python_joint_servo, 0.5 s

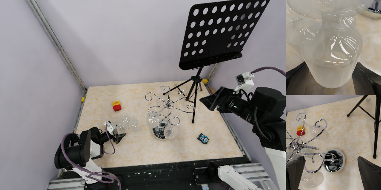R joints 4 51 82 -49 -14 21, 251 -245 402, 91 27 -32, 12 -90 -41, 86. L joints 9 99 12 68 64 17, 293 205 59, 54 -83 -15, -84 -55 -1, 69. Camera -60 75 845, 64 -3 -77, -7 -100 -2
right.servo_j([0.066, 0.897, 1.427, -0.858, -0.239, 0.368])
right.gripper.move(0.086)
left.servo_j([0.152, 1.734, 0.215, 1.190, 1.111, 0.304])
left.gripper.move(0.069)

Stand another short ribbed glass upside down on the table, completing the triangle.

left.servo_j([0.141, 1.788, 0.206, 1.194, 1.103, 0.300])
left.gripper.move(0.052)
